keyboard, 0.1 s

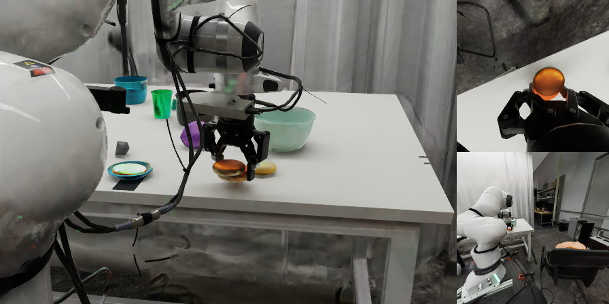R 13 415 1071, -1 100 0, -85 -1 52, 68. Camera 442, 0 33 95, 100 0 0

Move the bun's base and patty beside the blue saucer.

> x40
